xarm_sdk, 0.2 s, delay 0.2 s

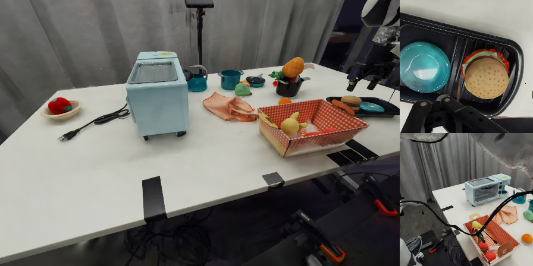R 446 -436 102, -1 2 -100, 28 96 1, 88. Camera 141 390 382, 73 -31 -61, -41 -91 -2
arm.set_servo_cartesian([445.7, -435.6, 102.2, 179.2, -1.1, 163.8])
arm.set_gripper_position(849)

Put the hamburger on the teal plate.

arm.set_servo_cartesian([450.5, -441.2, 63.3, 179.8, 0.1, 164.4])
arm.set_gripper_position(846)
